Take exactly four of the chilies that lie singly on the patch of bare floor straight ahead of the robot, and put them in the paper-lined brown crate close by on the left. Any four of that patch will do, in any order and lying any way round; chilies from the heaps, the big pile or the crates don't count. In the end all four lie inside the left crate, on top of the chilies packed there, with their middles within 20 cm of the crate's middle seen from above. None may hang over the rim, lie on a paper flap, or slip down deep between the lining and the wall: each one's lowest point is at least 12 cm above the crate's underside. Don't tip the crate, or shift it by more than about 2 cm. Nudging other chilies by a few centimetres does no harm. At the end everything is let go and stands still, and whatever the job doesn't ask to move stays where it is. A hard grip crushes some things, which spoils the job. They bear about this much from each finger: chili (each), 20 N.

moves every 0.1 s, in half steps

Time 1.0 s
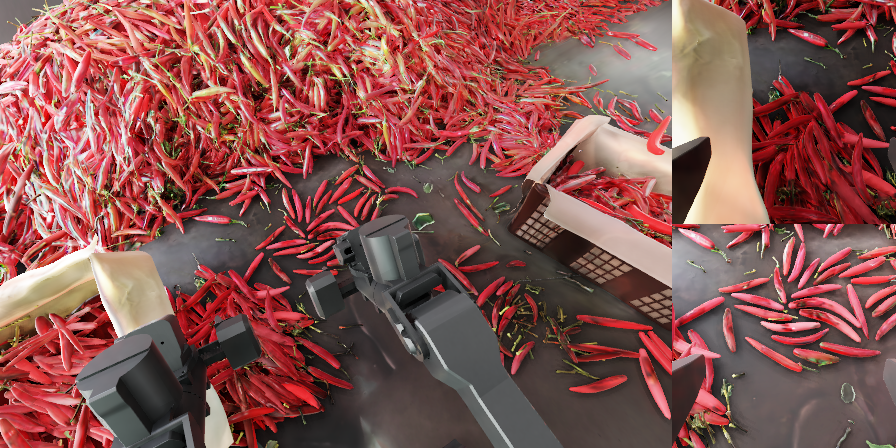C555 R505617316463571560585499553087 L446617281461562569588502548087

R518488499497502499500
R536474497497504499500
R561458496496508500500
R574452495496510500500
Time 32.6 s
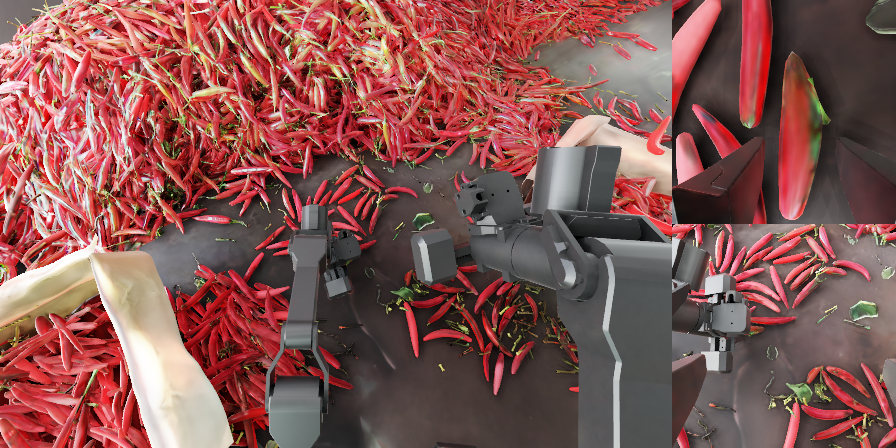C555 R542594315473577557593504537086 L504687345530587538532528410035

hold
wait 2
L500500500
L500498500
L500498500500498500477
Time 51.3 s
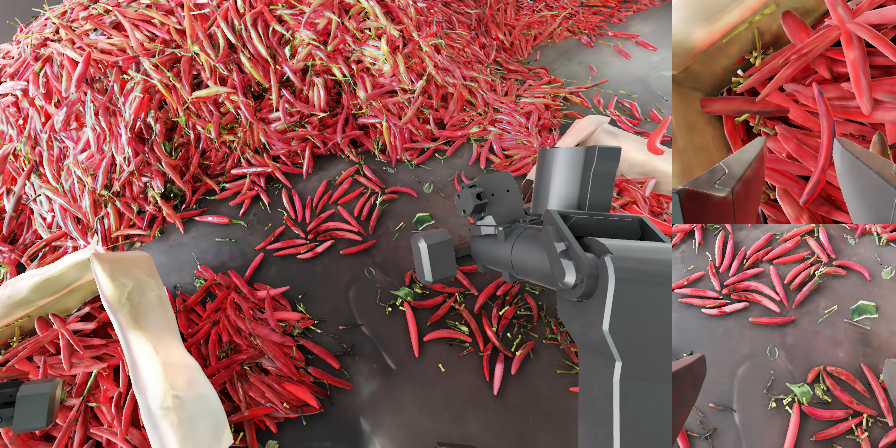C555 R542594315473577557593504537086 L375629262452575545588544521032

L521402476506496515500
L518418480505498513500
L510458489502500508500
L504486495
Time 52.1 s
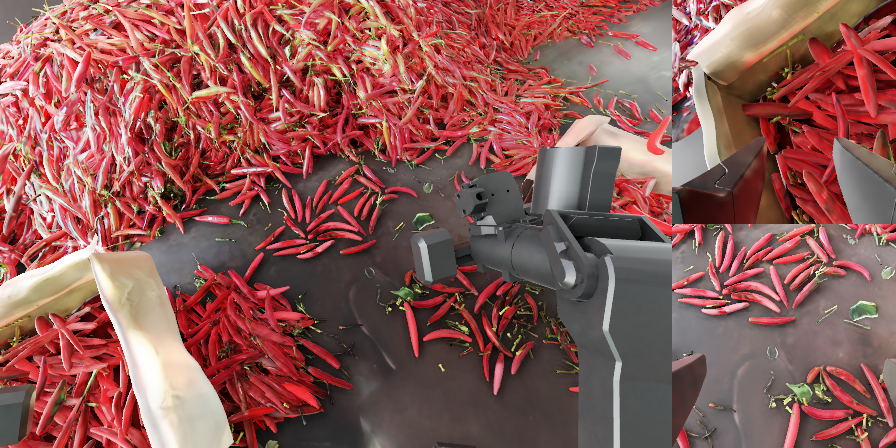C555 R542594315473577557593504537086 L377615259446570547584549524032

hold
hold
hold
hold
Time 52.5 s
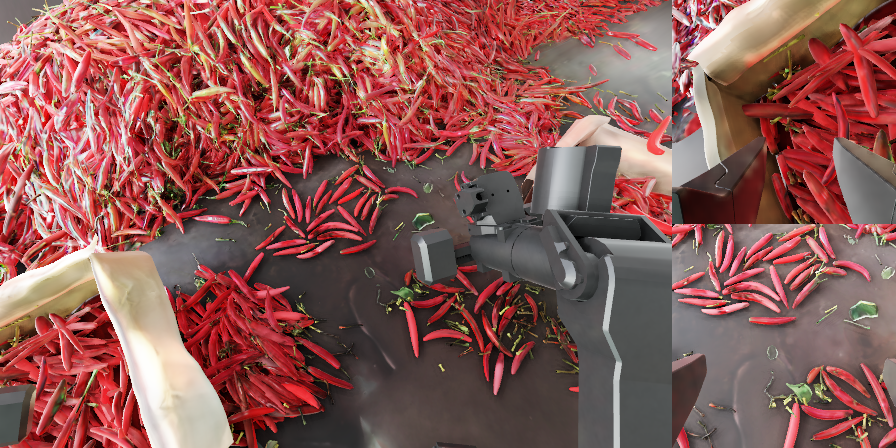C555 R542594315473577557593504537086 L377615259446570547584549524032

hold
hold
hold
hold
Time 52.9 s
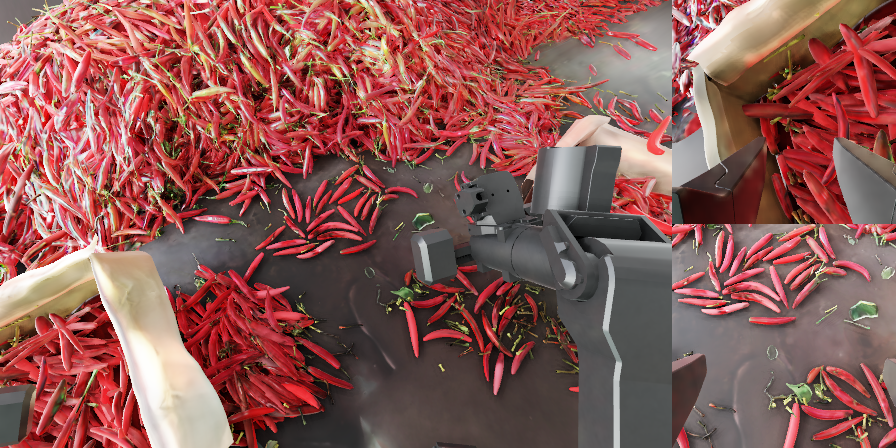C555 R542594315473577557593504537086 L377615259446570547584549524032

done
